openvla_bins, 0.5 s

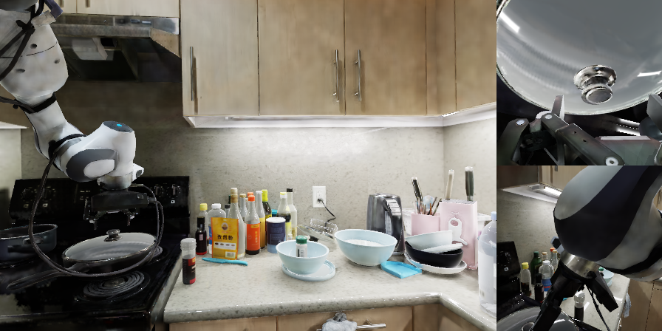R -433 191 764, -29 85 43, -83 0 -56, 85. Camera 387, -2 -100 -1

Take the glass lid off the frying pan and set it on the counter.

123 144 137 128 128 128 247
